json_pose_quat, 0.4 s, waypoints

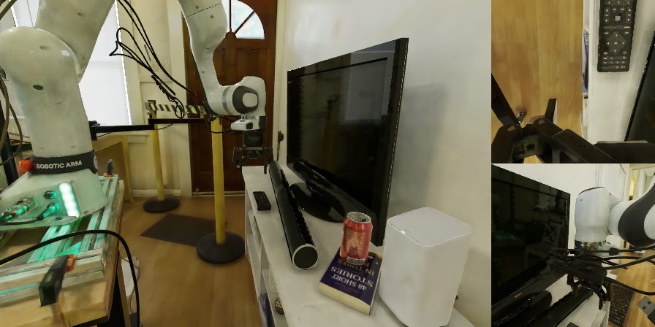R 535 105 154, -2 -5 -100, 95 -32 0, 88. Camera 167 -666 433, 39 88 -27, 92 -40 0
{"arm": {"position": [0.535, 0.105, 0.154], "rotation": [0.014, 0.812, 0.584, -0.023], "gripper": 0.088}}

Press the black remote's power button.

{"arm": {"position": [0.537, 0.105, 0.152], "gripper": 0.087}}
